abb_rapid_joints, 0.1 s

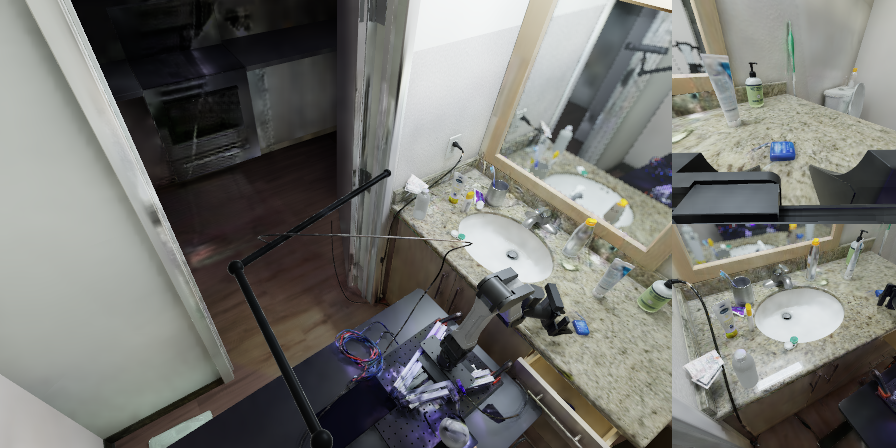R joints -8 102 30 64 33 3, 404 -145 37, 76 -65 -11, -65 -76 2, 74. Camera -613 -234 1185, 39 58 -72, 83 -56 0
MoveAbsJ [-7.7,102.2,30.4,64.2,32.6,3.4], vmax, fine, tool0;
g_MoveTo 73.8;

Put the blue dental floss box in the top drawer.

MoveAbsJ [-7.6,101.7,30.8,63.8,32.6,3.6], vmax, fine, tool0;
g_MoveTo 74.0;
